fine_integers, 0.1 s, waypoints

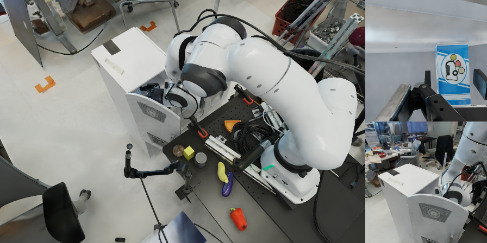R 657 251 284, 78 53 -34, -56 83 1, 60. Camera -15 457 1281, 37 -27 -89, -58 -82 0
65680,25051,28386,-5615,18510,4130,6033

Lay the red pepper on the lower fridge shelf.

65674,25010,28389,-5589,18524,4150,6934
